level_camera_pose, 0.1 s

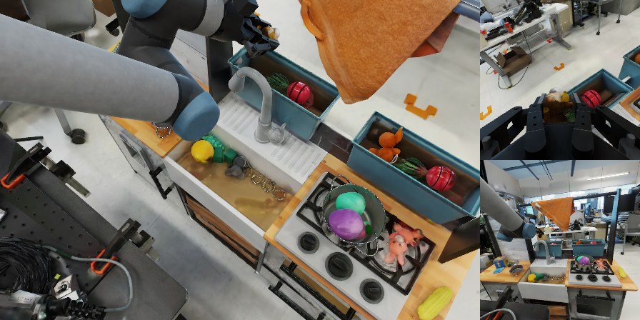R 56 501 549, 69 63 36, 33 17 -93, 37. Camera 772, 0 89 46, 100 0 0
R514625387569563536533517407037

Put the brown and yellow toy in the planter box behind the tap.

R514628388562570535537514408000
